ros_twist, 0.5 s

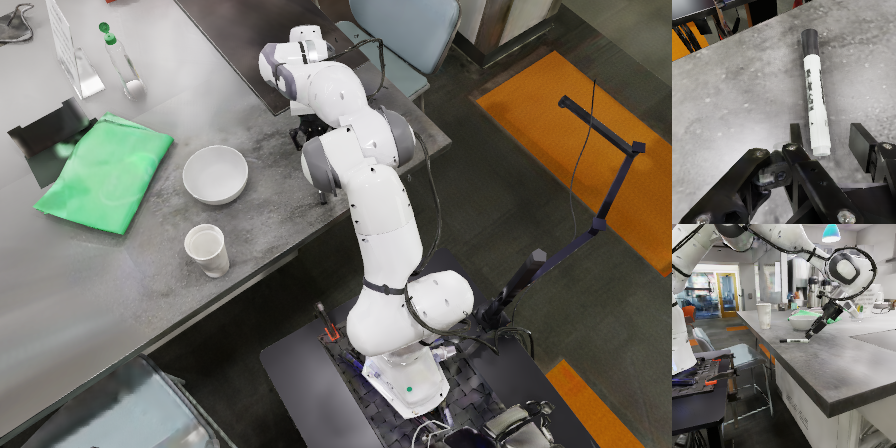R 537 -98 35, -61 27 -75, 42 91 -1, 43. Camera -211 289 1305, 39 -23 -89, -52 -85 -1

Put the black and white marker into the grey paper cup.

twist: {linear: {x: -0.010, y: 0.006, z: -0.022}, angular: {x: 0.01, y: 0.00, z: 0.01}}
gripper: {position: 0.042}
